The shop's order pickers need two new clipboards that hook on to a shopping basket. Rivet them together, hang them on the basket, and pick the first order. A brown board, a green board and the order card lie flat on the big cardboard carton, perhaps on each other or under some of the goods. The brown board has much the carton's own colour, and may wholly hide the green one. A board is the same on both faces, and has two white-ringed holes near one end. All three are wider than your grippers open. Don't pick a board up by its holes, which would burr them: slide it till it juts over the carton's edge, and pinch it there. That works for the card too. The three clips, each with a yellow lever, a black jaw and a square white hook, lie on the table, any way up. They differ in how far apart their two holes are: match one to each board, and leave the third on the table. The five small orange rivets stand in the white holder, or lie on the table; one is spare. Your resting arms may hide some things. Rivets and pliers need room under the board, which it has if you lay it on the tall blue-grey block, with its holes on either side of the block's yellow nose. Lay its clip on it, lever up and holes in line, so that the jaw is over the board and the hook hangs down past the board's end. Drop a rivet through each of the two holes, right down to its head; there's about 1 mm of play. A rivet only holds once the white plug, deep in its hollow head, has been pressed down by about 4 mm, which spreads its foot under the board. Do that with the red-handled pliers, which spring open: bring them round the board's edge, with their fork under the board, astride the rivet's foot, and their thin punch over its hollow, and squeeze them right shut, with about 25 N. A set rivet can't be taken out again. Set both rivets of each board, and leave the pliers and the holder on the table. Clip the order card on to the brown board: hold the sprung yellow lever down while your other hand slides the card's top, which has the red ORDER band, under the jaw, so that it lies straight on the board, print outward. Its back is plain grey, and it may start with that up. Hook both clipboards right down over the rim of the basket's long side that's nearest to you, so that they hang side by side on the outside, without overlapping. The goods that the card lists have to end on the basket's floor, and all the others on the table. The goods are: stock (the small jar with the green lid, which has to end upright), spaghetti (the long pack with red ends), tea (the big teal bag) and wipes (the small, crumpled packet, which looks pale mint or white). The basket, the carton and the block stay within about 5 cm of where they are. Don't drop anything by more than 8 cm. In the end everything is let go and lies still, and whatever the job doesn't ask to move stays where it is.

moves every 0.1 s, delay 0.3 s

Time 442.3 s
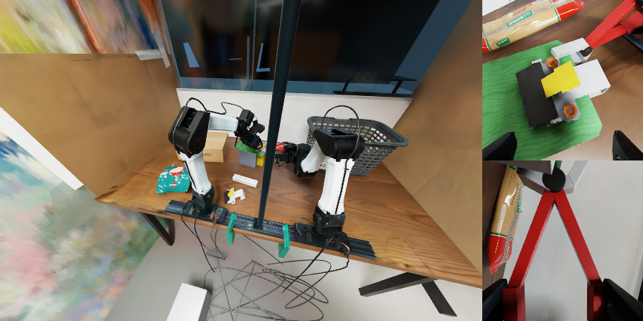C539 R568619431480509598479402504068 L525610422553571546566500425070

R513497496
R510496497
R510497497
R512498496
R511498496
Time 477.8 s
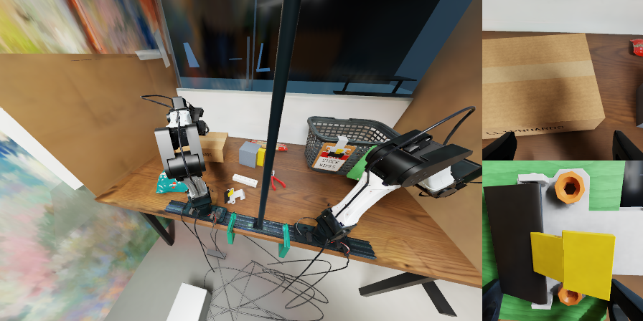C539 R669594370511511599516402509075 L447588425516558580598500480070

R513480514505493491490
R505479512504494493490
R501479514503494495490
R499477516502495495490
R500478517502495494490
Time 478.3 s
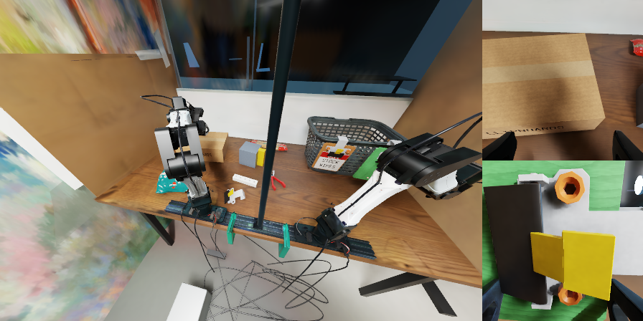C539 R677595372506506600507400505075 L447588425516558580598500480070

R501479517502496494490
R503480516502497494490
R504480516502498494490
R504478514502498494490
R504477511502499494490
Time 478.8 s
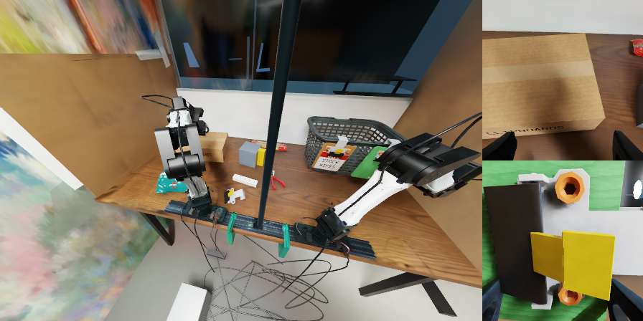C539 R676595375503505600507400505075 L447588425516558580598500480070

R504477508502499494490
R504477508502499494490
R503477508502499493490
R503477508502498493490
R502481506502499494490
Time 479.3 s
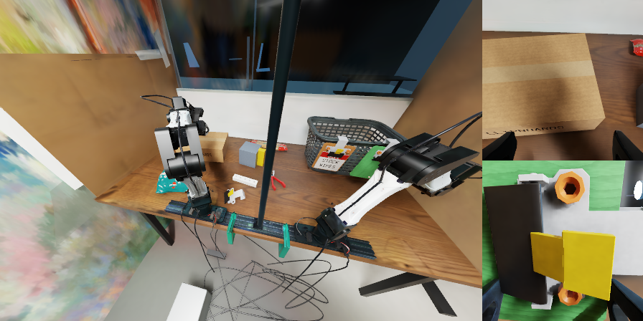C539 R676596377503505600508400505075 L447588425516558580598500480070

R501487503501499496490
R500494501
R499495501
R499497501
R499497500
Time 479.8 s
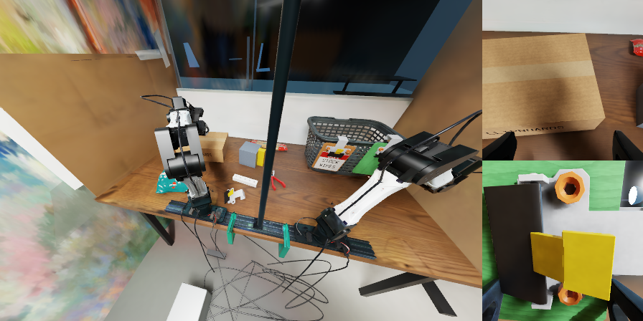C539 R678591379502504600502400504075 L447588425516558580598500480070

R499497500
R499498499
R499498499
R499498499
R499498499
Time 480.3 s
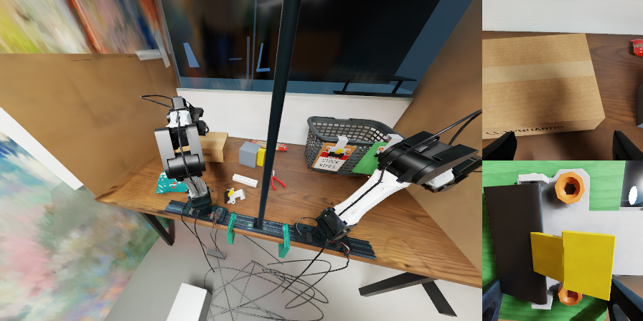C539 R678591379502504600503400504075 L447588425516558580598500480070

R499498499
R499498499
R499498500
R499498500
hold
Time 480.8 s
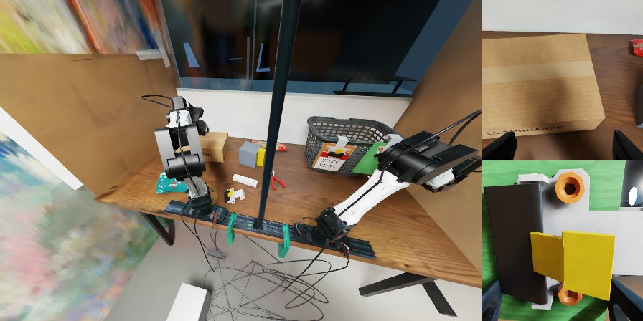C539 R677591379502504600502400504075 L447588425516558580598500480070

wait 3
R501501505498501502490
R503501510495501502490
R504504511496501499490
R505505508498501493490
R505511504499502495490
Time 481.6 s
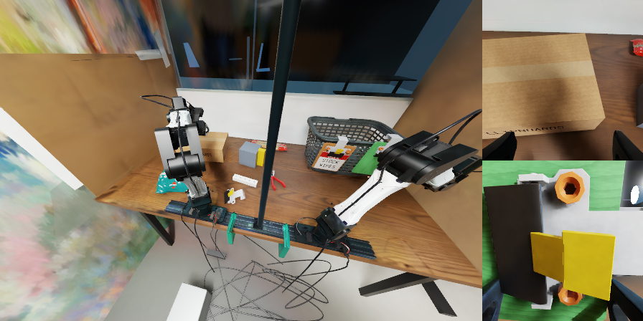C539 R677591380501506600507400506075 L447588425516558580598500480070

R504514502
R503518502
R502520502
R501524502498500504490
R501528502498500504490
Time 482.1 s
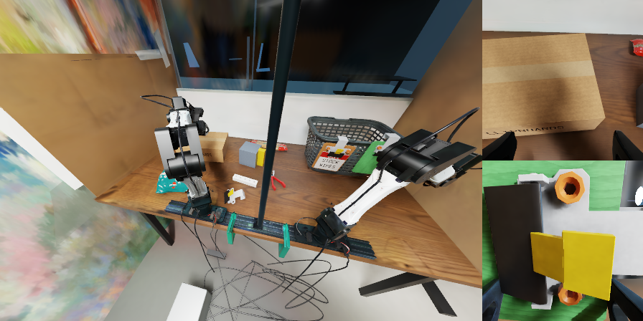C539 R678591382502507600501400507075 L447588425516558580598500480070

R501530502498500505490
R501532502498500505490
R500530502498501505490
R500529501498501506490
R500527501498501506490
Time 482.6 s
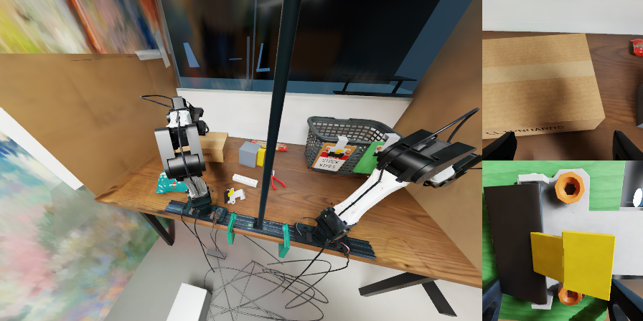C539 R678591382502507600499400507075 L447588425516558580598500480070

R500526501498500506490
R500526501498500506490
R500526501498500506490
R500522501499501505490
R500512501
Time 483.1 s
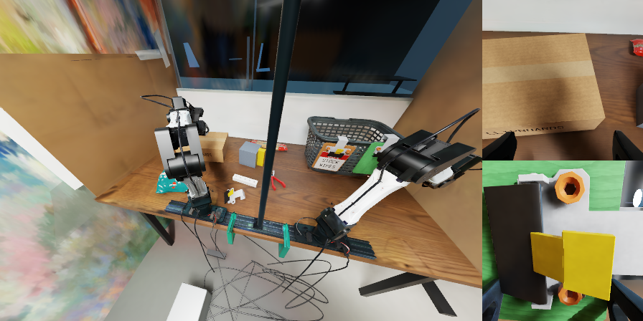C539 R678592382502507600499400507075 L447588425516558580598500480070

R500509501499500503490
R500509501499500503490
R500508501
R500507501
R500502501
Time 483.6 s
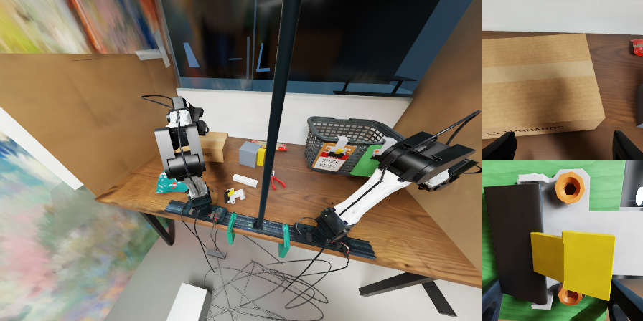C539 R678596382502508600501400508075 L447588425516558580598500480070

R500497501
R501496505
R502496509
R502496513
R503496516
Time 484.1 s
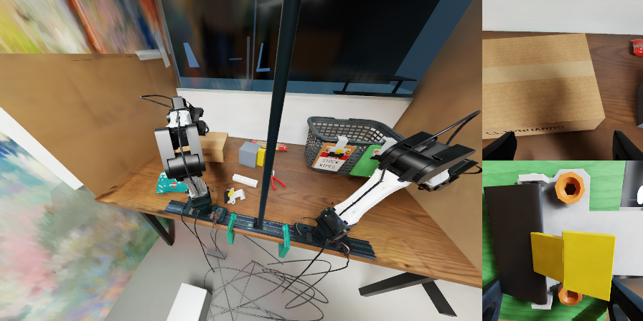C539 R678596382502508600503400508075 L447588425516558580598500480070

R505497516
R507492513
R507487508
R506481505502501497490
R506481501503501496490
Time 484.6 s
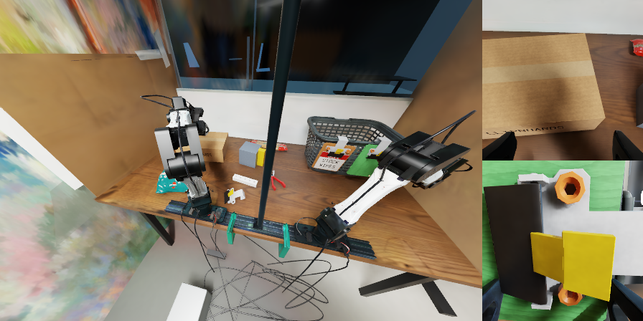C539 R677600387501510600505401510075 L447588425516558580598500480070

R506485499503501495490
R506489499502501496490
R505490499502501498490
R505493498
R504495498
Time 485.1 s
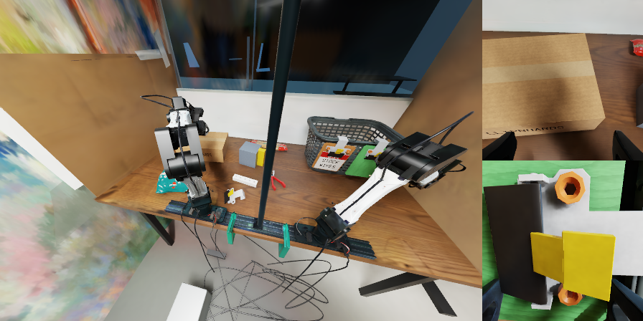C539 R678602388502510599505401510075 L447588425516558580598500480070

R503498497
R503501496
R503503496
R502502496
R502502496
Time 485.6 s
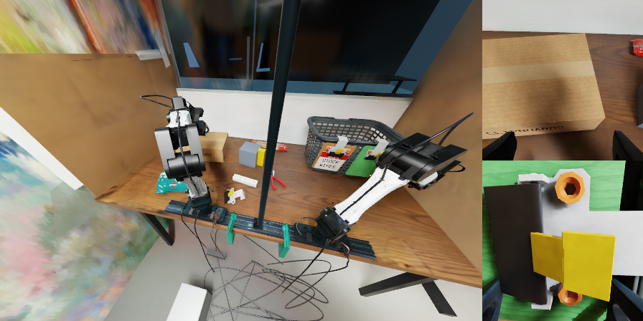C539 R678602389502509600503400509075 L447588425516558580598500480070

R502502496
R502502496
R502502496
R502502496
R502502497
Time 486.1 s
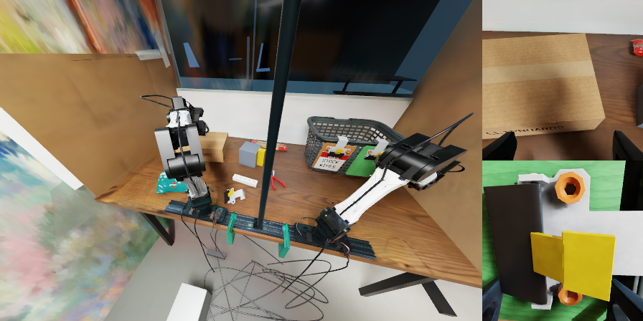C539 R678602389502508600503400508075 L447588425516558580598500480070

R501502498
R501502498
R501502498
R501502498
R501502499500500500514
R500501500500500500505
R500499494
R501494489
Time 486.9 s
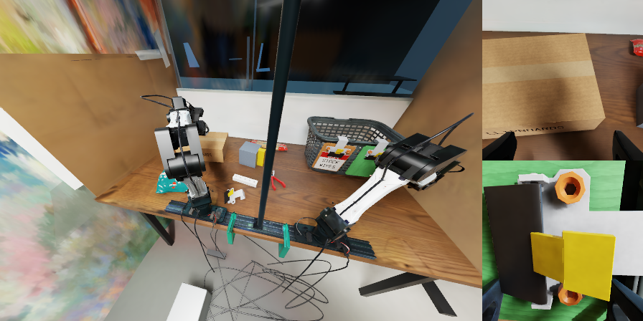C539 R678602389502508600503400508077 L447588425516558580598500480070

R501493478499501500507
R501491468499501499507
R501487460500505497500
R501482456501508495500
R499475472502505493500
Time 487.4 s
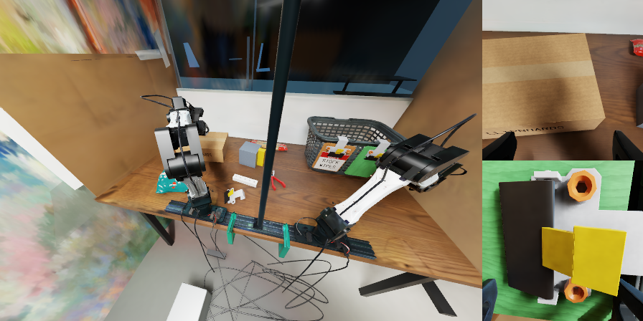C539 R678604385501509600506401509086 L447588425516558580598500480070

R497464479502507490500
R496464481502509490500
R499466477502512492500
R502469485502510494500
R503472488501509495500
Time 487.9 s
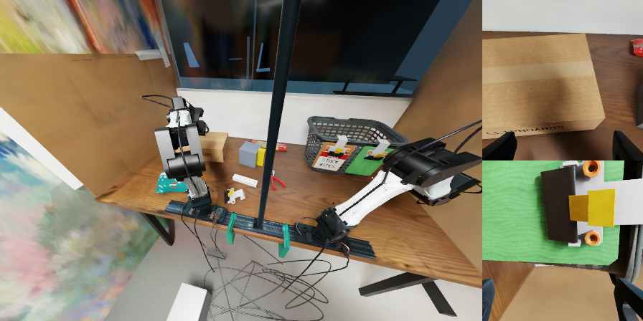C539 R679607370512511599511401510088 L447588425516558580598500480070

R502472489501508495500
R502470488501508494500
R502470489502507493500
R502471491502506493500
R502472491501506494500
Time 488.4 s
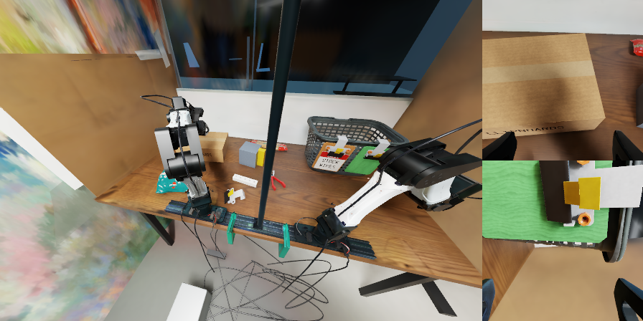C539 R678606364525512596512401509088 L447588425516558580598500480070

R502472492501506494500
R501470492501506493500
R501473495501504494500
R501473497501502493500
R501473500501501493500
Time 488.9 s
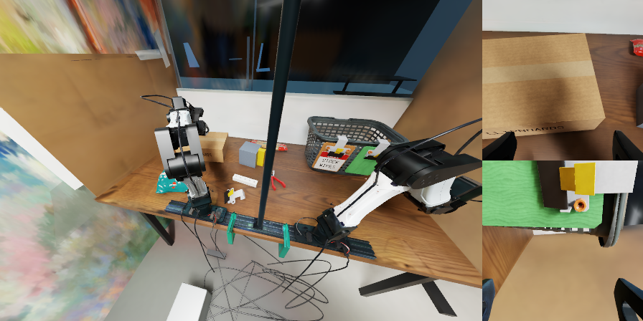C539 R679605360533512594512401508088 L447588425516558580598500480070

R501473500501501493500
R501473500501501493500
R500473500502500493500
R500477501501500494500
R501485501501500496500
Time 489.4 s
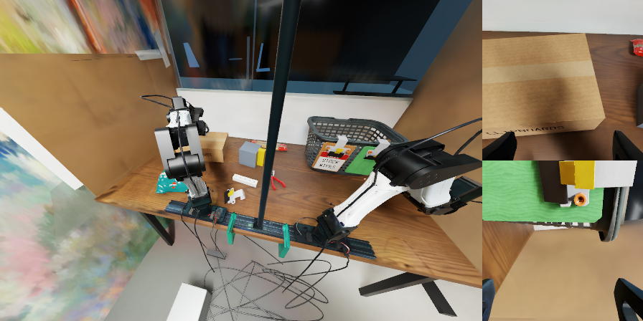C539 R679604358535512593512401508088 L447588425516557580598500480070

R502491501
R502494501
R502495501
R502495501
R502496501
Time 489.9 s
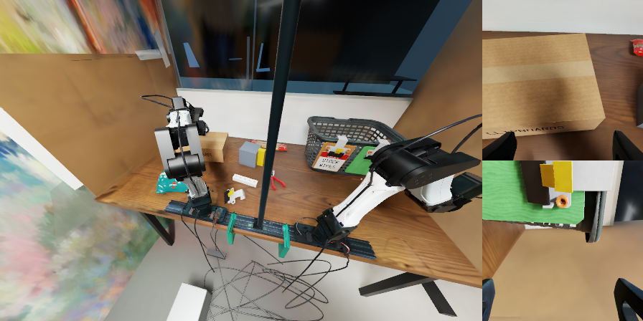C539 R679599358536509593508401507088 L447588425516557580598500480070

R501497501
hold
hold
hold
hold
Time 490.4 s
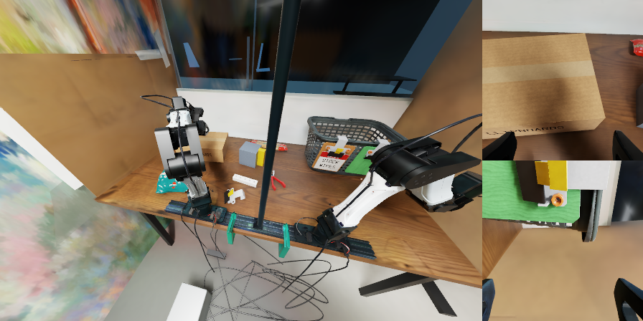C539 R679598358536508593506400507088 L447588425516557580598500480070

hold
hold
hold
hold
hold
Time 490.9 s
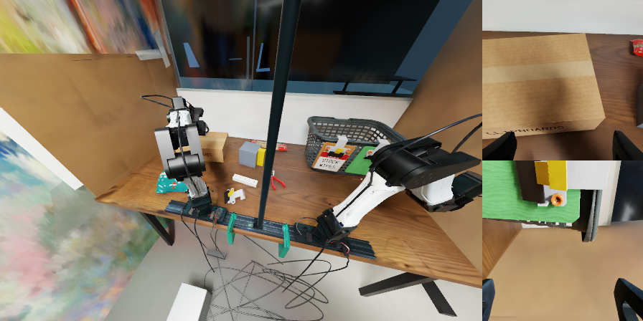C539 R679598358536508593506400507088 L447588425516557580598500480070

hold
hold
hold
hold
hold
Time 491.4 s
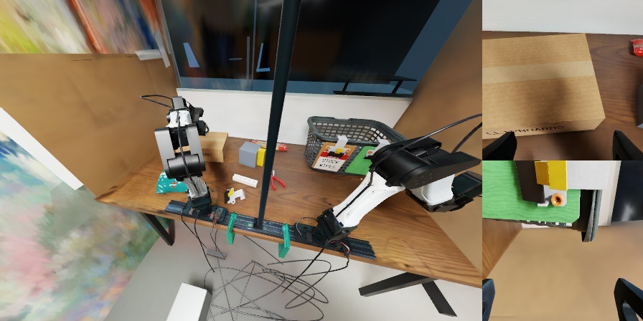C539 R679598358536508593506400507088 L447588425516557580598500480070

done
